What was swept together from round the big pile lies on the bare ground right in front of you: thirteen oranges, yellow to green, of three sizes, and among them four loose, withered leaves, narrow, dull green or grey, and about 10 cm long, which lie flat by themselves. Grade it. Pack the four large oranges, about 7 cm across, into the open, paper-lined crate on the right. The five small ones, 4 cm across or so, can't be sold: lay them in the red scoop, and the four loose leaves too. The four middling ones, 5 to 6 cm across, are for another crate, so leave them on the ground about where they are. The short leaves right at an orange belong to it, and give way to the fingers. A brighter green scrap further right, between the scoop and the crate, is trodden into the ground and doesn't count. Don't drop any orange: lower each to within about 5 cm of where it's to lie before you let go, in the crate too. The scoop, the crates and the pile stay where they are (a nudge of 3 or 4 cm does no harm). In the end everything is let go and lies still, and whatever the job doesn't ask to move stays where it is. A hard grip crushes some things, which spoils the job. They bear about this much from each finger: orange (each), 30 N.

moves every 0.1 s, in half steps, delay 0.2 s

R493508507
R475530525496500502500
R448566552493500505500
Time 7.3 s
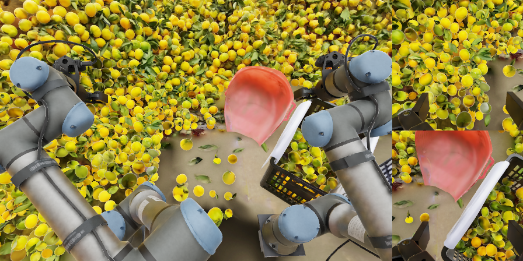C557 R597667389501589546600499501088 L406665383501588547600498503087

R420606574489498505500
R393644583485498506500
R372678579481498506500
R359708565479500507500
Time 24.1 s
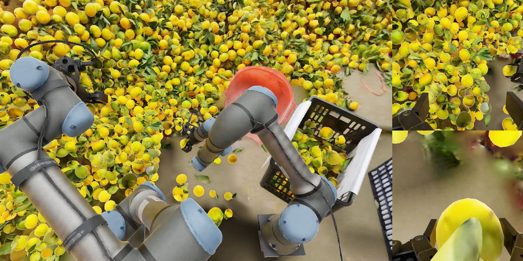C557 R479809423452587515529500596071 L406665383501588547600498503087

hold
R512476497
R521452493
R551418486498508496500
R568404482495514495500
R588398478493520493500
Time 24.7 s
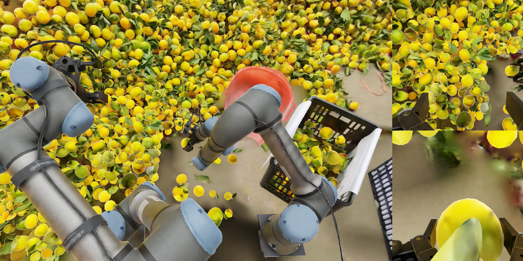C557 R482802422453587514530500596071 L406665383501588547600498503087

R590402475493520495500
R595406473493520493500
R599408472493520493500
R601412472493518493500
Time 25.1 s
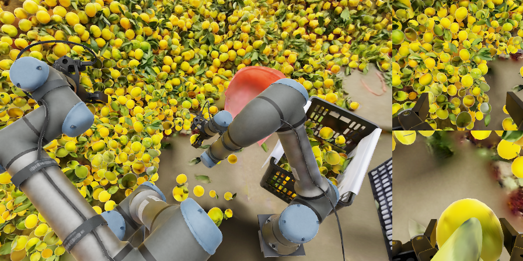C557 R498785417458590516541503591071 L406665383501588547600498503087

R601414472491520495500
R601414472491520493500
R603416472493520493500
R605416470493518493500
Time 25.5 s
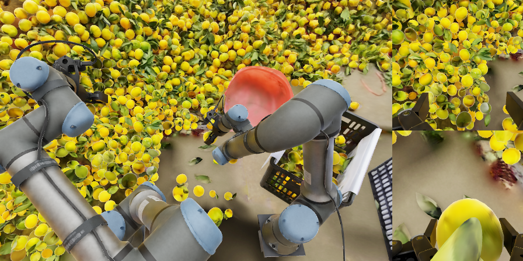C557 R517769412464592516552506585071 L406665383501588547600498503087

R607418469493520495500
R605418470493520493500
R605422470493520493500
R607420469493518493500
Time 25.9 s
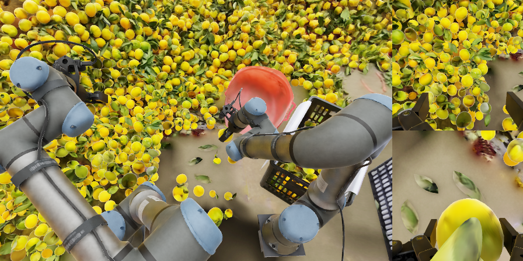C557 R538753405471595515563507577071 L406665383501588547600498503087

R607422469493520493500
R607422467493520493500
R607422469493520493500
R609422471493518495500
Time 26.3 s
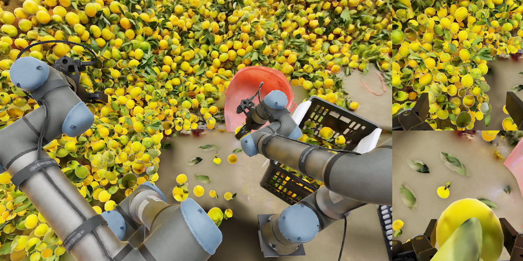C557 R555741400477596514572507570071 L406665383501588547600498503087

R609422471493518493500
R609422469493518493500
R607422469493520493500
R609422469493520493500
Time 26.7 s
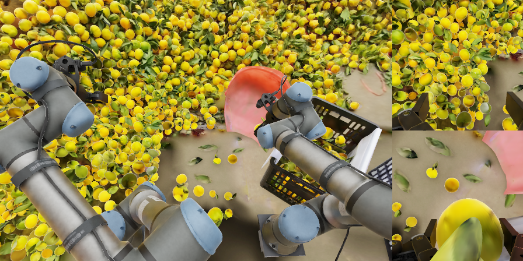C557 R574727394483598512579507560071 L406665383501588547600498503087

R609424469493520493500
R611424469493518493500
R609424469495518493500
R611424469493518493500
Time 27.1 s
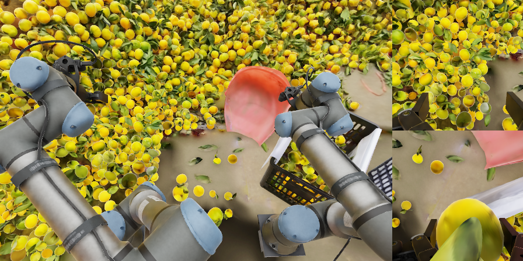C557 R594714388488599509587506550071 L406665383501588547600498503087

R611424467493520493500
R613426467493520493500
R611426467493520493500
R611426467493518493500
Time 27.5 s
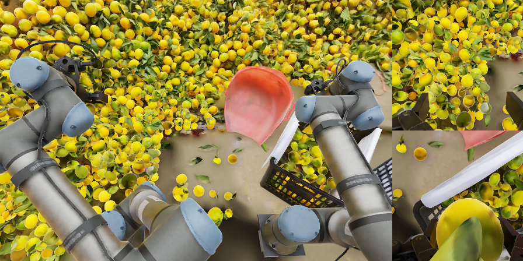C557 R616698382494600505593503537071 L406665383501588547600498503087

R609428467493518493500
R611428467493518493500
R611428467493520493500
R572454480496512496500
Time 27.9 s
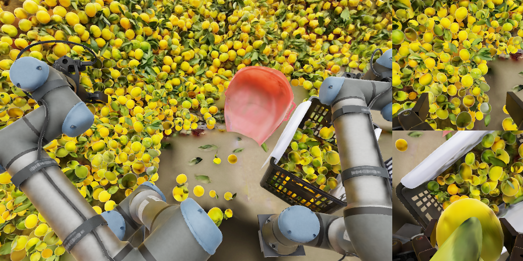C557 R633687376498600502596501528071 L406665383501588547600498503087

R531480492498506498500
hold
hold
hold
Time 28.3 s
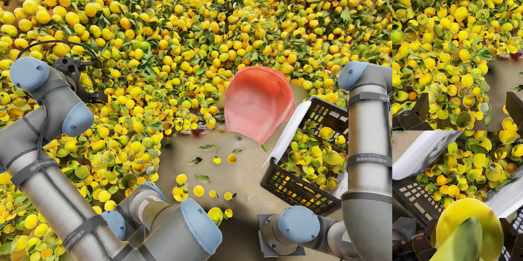C557 R642681374500600500598500522071 L406665383501588547600498503087

R502506504
R508526515
R516558532
R525592545
R530620551
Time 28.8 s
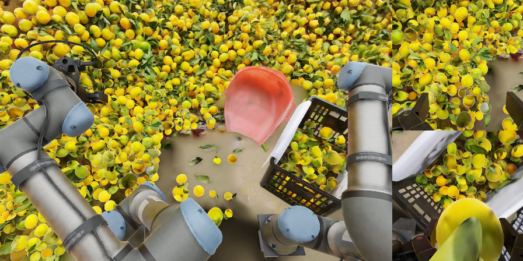C557 R644687378500600500598500522071 L406665383501588547600498503087

R534644552
R536666546
R534682536
R530692519
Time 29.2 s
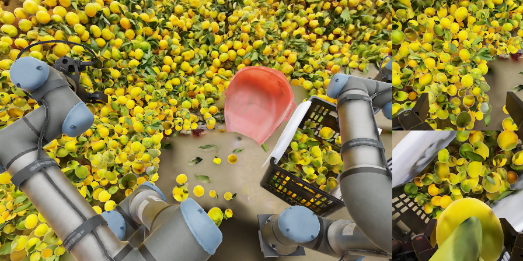C557 R649709386500600500598500522071 L406665383501588547600498503087

R524694501
R520692484
R512682468
R507666455
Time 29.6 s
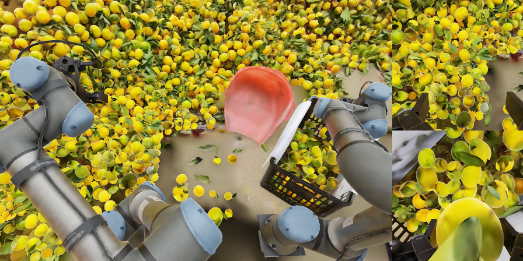C557 R654744388500600500598500522071 L406665383501588547600498503087

R501650443
R497630440
R493606440
R492582447
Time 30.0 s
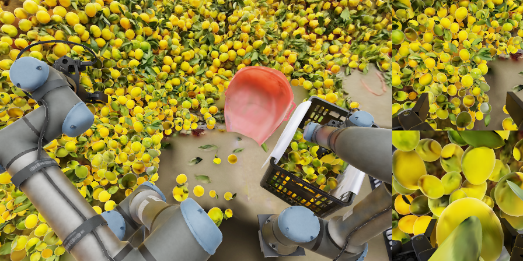C557 R654772379500600500598500522071 L406665383501588547600498503087

R493558457
R495536472
R499516488
R500506496
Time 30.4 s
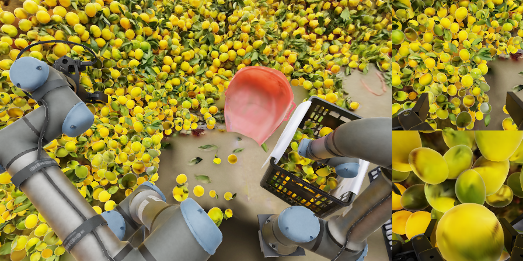C557 R653783371500600500598500522071 L406665383501588547600498503087

hold
hold
hold
hold
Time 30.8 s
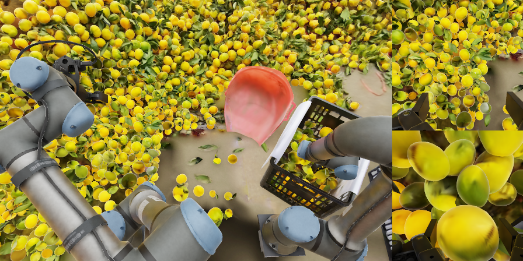C557 R653784371500600500598500522071 L406665383501588547600498503087

R498474498
R496448500
R489410505
R479394512
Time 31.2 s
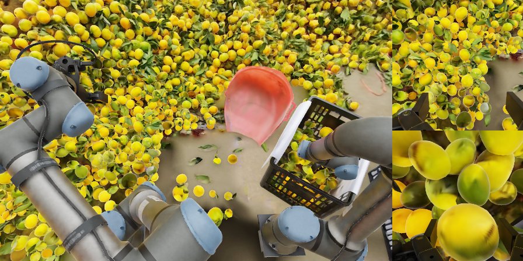C557 R653779370500600499598500522071 L406665383501588547600498503087

R466384516
R456388519
R444396525
R437400527
